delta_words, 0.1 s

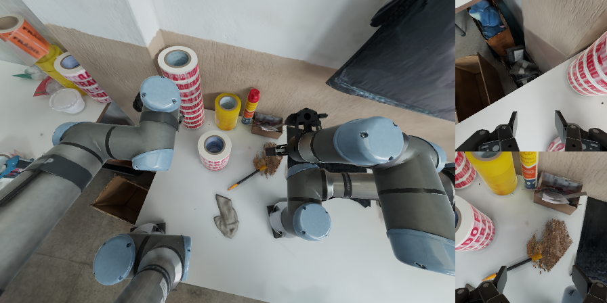R 225 481 208, -5 94 34, 99 0 15, 87. L -201 531 296, -26 94 23, 67 0 74, 55. Camera 751, 6 92 38, 100 -7 0

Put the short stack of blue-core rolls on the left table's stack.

R right 0 close 1 L right 103 down 11 near 48 ccw 1 close 1
